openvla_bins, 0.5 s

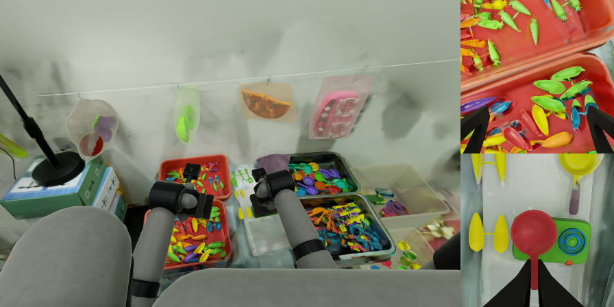R 110 186 769, -7 46 89, 96 -20 18, 6. L -113 158 700, 8 28 96, 98 13 -12, 89. Base. Camera 739, -1 -70 -71

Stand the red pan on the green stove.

129 137 125 127 126 126 2 128 128 128 128 128 128 252 128 128 128
